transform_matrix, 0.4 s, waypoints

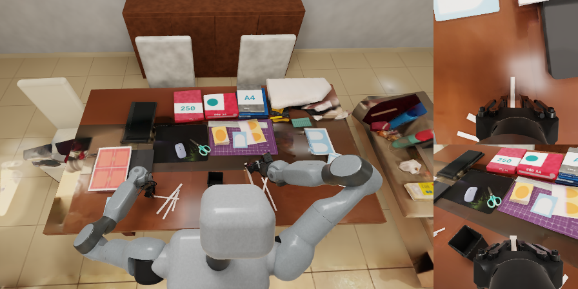R 508 -176 219, 51 35 -78, 45 -89 -10, 13. L 427 366 12, 1 0 -100, 99 -14 1, 26. Camera -112 8 1414, 54 -2 -84, -3 -100 0
right matrix: 0.730 0.451 0.513 0.508 0.302 -0.887 0.350 -0.176 0.613 -0.101 -0.783 0.219; gripper: 0.013
left matrix: 0.138 0.990 0.012 0.427 0.990 -0.138 -0.004 0.366 -0.002 0.012 -1.000 0.012; gripper: 0.026

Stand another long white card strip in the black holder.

right matrix: 0.462 0.463 0.756 0.541 0.050 -0.865 0.499 -0.037 0.885 -0.193 -0.423 0.306; gripper: 0.000
left matrix: 0.137 0.991 0.008 0.425 0.991 -0.137 -0.002 0.367 -0.001 0.008 -1.000 0.010
